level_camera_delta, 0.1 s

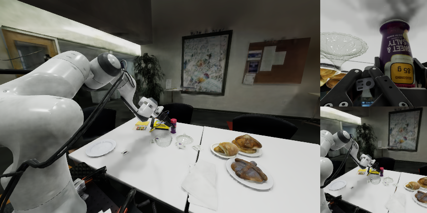R 101 427 870, 75 66 -1, 4 -2 100, 51. Camera 494, -1 28 96, 100 3 0

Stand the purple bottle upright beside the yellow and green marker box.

R513501494496500498460
